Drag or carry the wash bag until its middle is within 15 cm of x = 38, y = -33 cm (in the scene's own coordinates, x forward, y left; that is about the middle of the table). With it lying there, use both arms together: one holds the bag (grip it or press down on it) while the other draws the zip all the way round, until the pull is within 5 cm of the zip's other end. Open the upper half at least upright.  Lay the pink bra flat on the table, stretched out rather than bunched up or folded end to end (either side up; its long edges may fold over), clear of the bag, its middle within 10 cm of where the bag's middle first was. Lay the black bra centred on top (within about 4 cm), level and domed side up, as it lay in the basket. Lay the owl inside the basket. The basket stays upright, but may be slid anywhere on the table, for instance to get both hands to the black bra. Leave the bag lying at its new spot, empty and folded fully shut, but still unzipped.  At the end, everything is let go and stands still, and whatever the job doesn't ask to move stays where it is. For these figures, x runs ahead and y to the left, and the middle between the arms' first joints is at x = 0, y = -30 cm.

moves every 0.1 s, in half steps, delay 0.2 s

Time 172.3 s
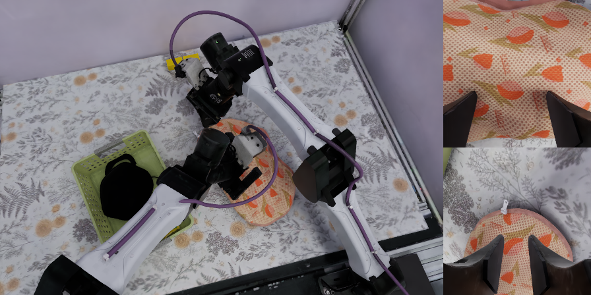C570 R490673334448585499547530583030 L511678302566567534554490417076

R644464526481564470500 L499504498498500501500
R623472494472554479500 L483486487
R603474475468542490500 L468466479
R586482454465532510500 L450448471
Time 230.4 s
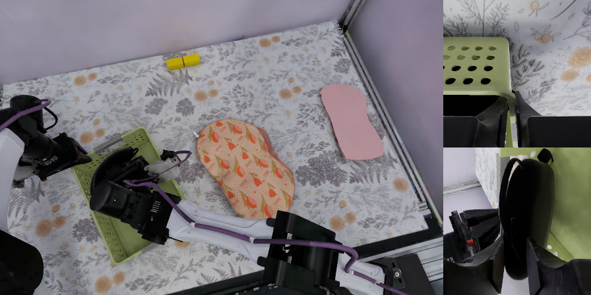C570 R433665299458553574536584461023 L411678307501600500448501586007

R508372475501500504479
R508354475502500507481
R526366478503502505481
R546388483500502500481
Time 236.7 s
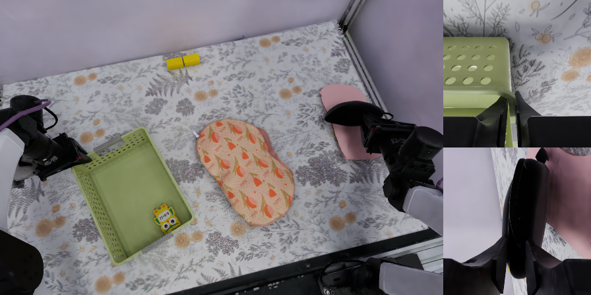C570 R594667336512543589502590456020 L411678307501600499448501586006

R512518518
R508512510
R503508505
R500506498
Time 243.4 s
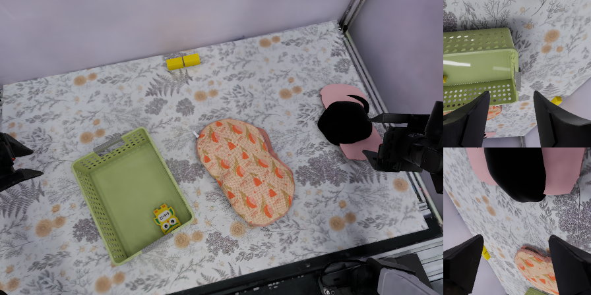C570 R589658318507583556497556417076 L399645294496599512449487585047

hold
hold
hold
hold
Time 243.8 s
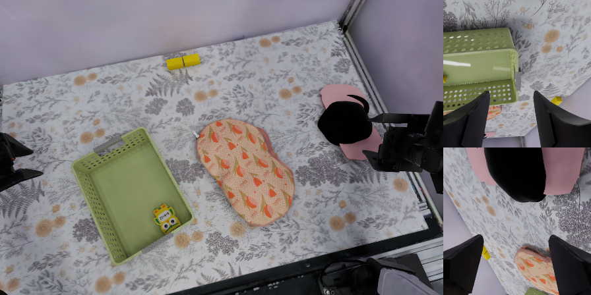C570 R589658318507583556497556417076 L399645294496599512449487585047

done
